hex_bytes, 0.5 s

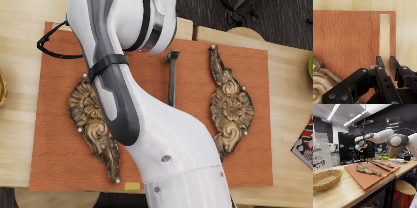R -39 629 286, -42 91 2, 4 0 100, 17. Camera 732, 24 96 13, 97 -24 0

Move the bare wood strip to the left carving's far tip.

7F880D8127FC7F97FEFF8
